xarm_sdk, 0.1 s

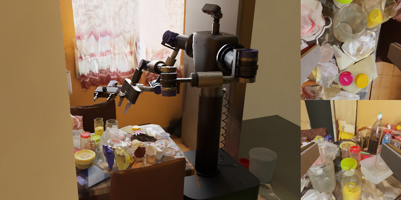R 630 -226 236, 48 87 -8, 88 -48 0, 78. L 531 -66 225, 38 -15 -91, 17 -96 23, 78. Camera 978 1677 932, -32 -88 -34, -94 34 0
right.set_servo_cartesian([630.3, -226.1, 235.9, 177.9, -85.3, 63.4])
right.set_gripper_position(741)
left.set_servo_cartesian([531.2, -66.0, 224.8, 165.8, -19.6, 15.1])
left.set_gripper_position(740)

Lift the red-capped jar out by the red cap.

right.set_servo_cartesian([629.1, -227.3, 242.3, 184.6, -85.8, 57.3])
right.set_gripper_position(740)
left.set_servo_cartesian([585.7, -33.1, 222.3, 167.4, -26.4, 2.0])
